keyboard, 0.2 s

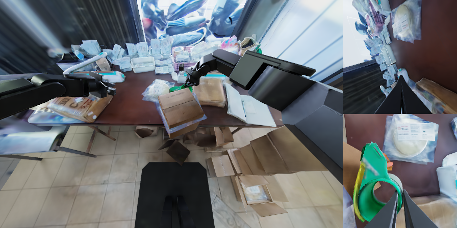R 91 460 474, -46 89 7, 16 0 99, 11. L -303 372 390, 32 64 70, -27 77 -58, 0. Base. Camera 596, 0 87 50, 100 0 0

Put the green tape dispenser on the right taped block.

R> r3 w2 x11
